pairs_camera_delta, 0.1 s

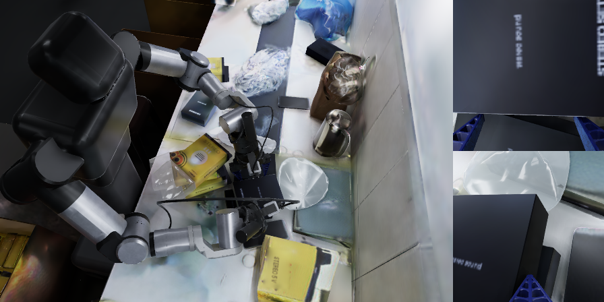R 135 217 1133, 50 -9 86, 42 90 -15, 0. L 103 103 1209, 22 80 56, -97 26 1, 89. Camera 1159, 0 -55 -84

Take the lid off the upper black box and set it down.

R: position x=-2 y=-2 z=+3 rotation rx=+0.2 ry=-0.4 rz=+0.0 | L: position x=+1 y=+3 z=-4 rotation rx=-0.6 ry=+0.1 rz=-0.1 grip=+1
